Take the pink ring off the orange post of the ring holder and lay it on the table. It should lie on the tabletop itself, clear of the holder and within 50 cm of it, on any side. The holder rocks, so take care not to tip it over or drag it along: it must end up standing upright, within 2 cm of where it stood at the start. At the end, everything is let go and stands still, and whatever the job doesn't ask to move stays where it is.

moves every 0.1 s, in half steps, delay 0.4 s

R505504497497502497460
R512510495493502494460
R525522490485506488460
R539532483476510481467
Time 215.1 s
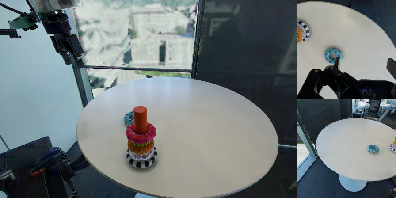C529 R427542387513599505423507564087e359447283

R555544479467514475476
R563550479459516473486
R568552478458518471495
R568552478455520472500
R568552478455520472500
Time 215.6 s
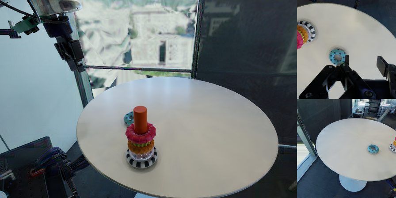C529 R430545385519598498425516565051e360446286

R569550478455520472500
R569550480457520473500
R569550480458520471500
R567550480458520471500
R567552482458520471500
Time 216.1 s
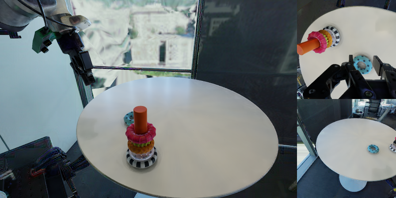C529 R442555379535589470438546563041e368444302

R565554481460520471500
R565554481459520473500
R565554479460520471500
R564554477458518471500
R558550475460518471500
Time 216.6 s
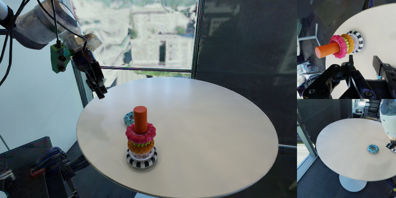C529 R453563371547568444456573552041e389445318

R552544476463516474500
R540532481472512479500
R533522486480508482500
R528510488485506486500
R524502487488504489500
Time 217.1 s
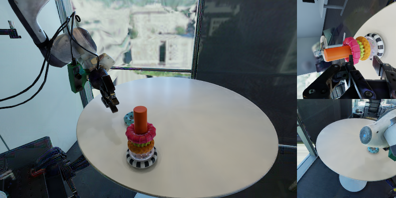C529 R465572364549543424475590535041e412457334

R521500489490502489500
R517498492492502492500
R515498491494500492500
R515498489495500495500
R516500487495500495500
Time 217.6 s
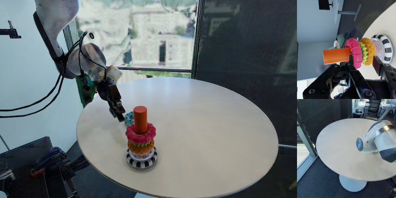C529 R470578360548530417484595525041e421466341

R513498489
R510498492
R507496496
R505496497
R505496497
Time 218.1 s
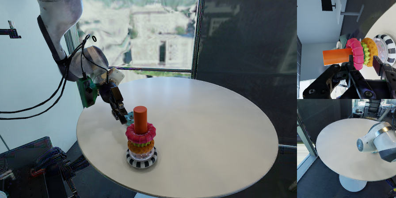C529 R472578358547527416486596523041e422467342

R505496497
R502498499
hold
hold
hold
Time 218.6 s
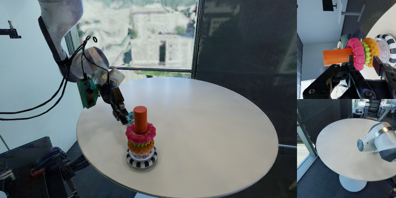C529 R473578357547526416487596523041e422468342

hold
hold
hold
R515502498
R528504497
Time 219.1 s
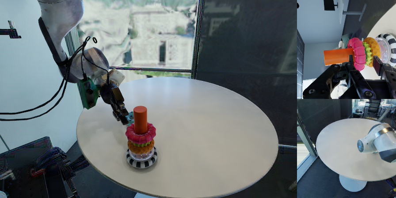C529 R473578357548525416487597522041e422468343

R535508490
R534514486
R531518485
R526520486502500507500
R523518489504500507500
R516516494504498507500
R515514491504498507500
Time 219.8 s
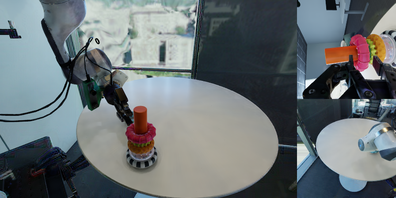C529 R477578355549523416490597521041e423468343

R513514491504498507500
R512516486502498507500
R510514486502498507500
R507514487502498509500
R504512493502498509500
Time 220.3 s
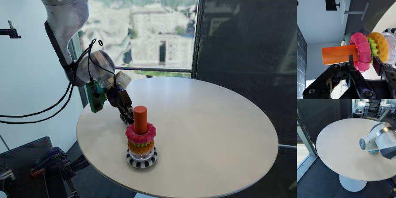C529 R480579353548523415490597521041e425469342

R501512494502498507500
R501510496502498507500
R501510496502498507500
R501508496502498507500
R501504496
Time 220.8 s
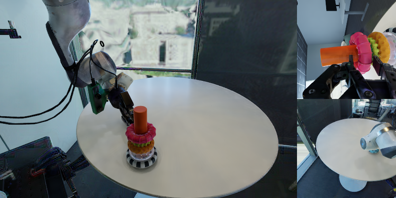C529 R482580352548523415491597521041e425469342

hold
R500496500
R498494501
R498494501
R498494501
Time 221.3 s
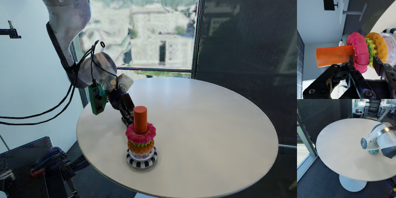C529 R482581351548525416488597522041e426469341

R498494500
hold
hold
hold
hold
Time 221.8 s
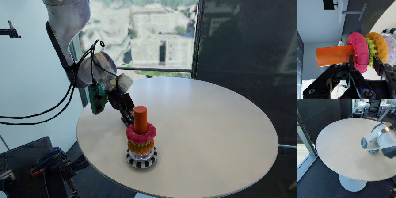C529 R482581352548525416487597522041e425469341

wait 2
R500502500500500500460
R500502500500500500460
R500500500500500500462
R500500500500500500471
R500500500500500500471
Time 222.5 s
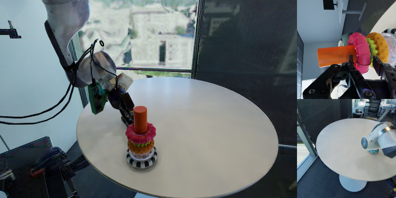C529 R482581351548526416487597522040e425468340

R500500500500500500471
R500490500
R500480500
R500456500
R500436500
R498408500
R495388497
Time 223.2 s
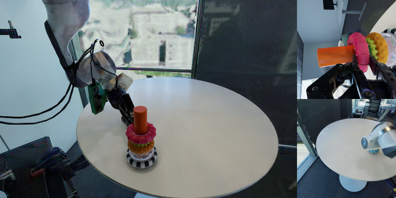C529 R482581351548526416487597522028e425468340

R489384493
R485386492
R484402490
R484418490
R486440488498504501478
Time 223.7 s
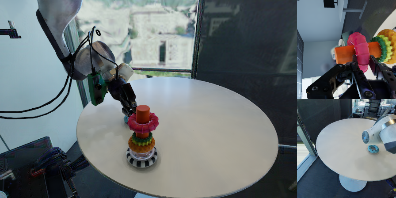C529 R484569353549526417487596523028e420462337

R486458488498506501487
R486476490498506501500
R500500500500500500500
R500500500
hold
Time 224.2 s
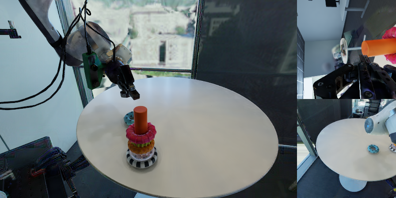C529 R484554353550526418487596523002e412455331

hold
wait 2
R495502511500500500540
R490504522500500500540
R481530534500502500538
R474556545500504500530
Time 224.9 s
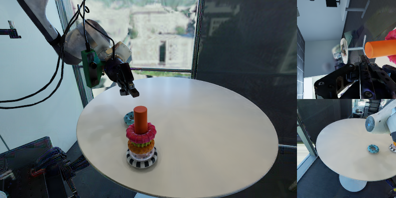C529 R483552352550526418487597523000e410454330

R476556539500506500521
R478576530499508498512
R482582520499510498500
R486582513499510498500
R491566510497510497500
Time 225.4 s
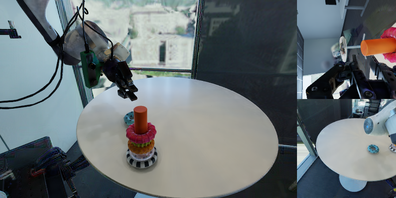C529 R482555356552527419485596523034e411455332

R496556509497510495500
R498546508497508495500
R500540508498508493500
R500536508498506493500
R500532506498506493500
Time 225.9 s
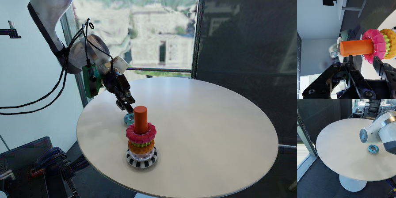C529 R479568358550528418484596523042e417461337

R500526506498504493500
R502524507498504493500
R502524507498504493500
R502524507498504493500
R504522507498504493500
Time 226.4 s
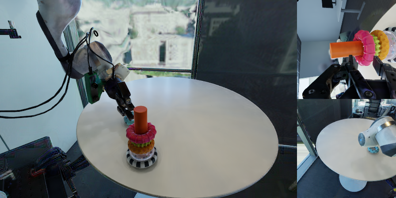C529 R478574358549528417484596523042e420465340

R504518507498502493500
R504512507498502493500
R504510507500502494500
R504508507500502494500
R504508507500502494500
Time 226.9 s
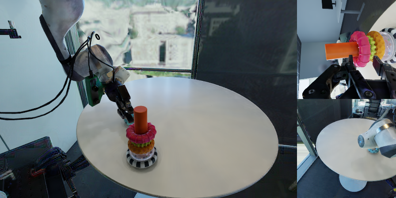C529 R478577358548528417484596523042e422466342

R502508507
R501506504
hold
hold
R500494498
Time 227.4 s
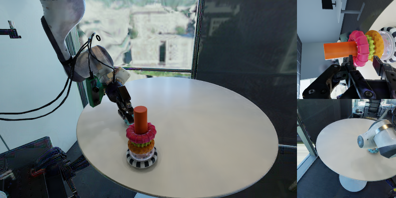C529 R478578358548527417486596523042e422467342

R500494498
R500494498
hold
hold
hold
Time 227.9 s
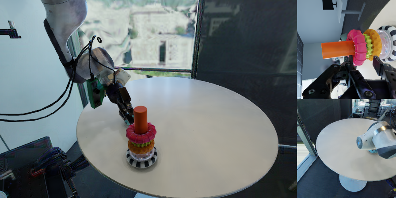C529 R479579359548526416487596523042e422469344

R502502490
R506506483
R513510474
R514512469
R512516468
R512518470
R509518473
R508518475
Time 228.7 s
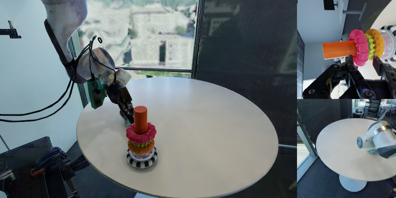C529 R480578358548525416488597522042e423469344

R508516477
R507516479
R504514484
R501512488
R500510492
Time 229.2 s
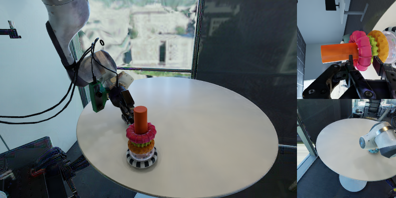C529 R482579353548524415488597521042e424469343

R500508494
R500506494
R500500494
R499496496
R498494500
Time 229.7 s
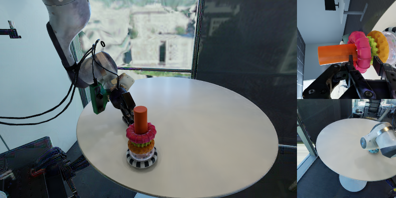C529 R483581352548524416488597521042e424469342

R500496502
hold
hold
hold
hold
